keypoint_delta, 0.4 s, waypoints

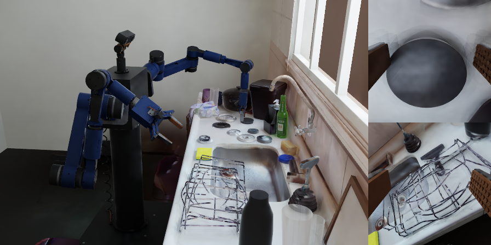R -27 494 1217, 78 61 -13, -46 43 -77, 75. L 365 774 2186, 0 100 0, 26 0 97, 75. Base. Camera 790, 0 34 94, 100 0 0

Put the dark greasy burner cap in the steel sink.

R500500500500500500500500500 L495500499500499500499499500 B500500500
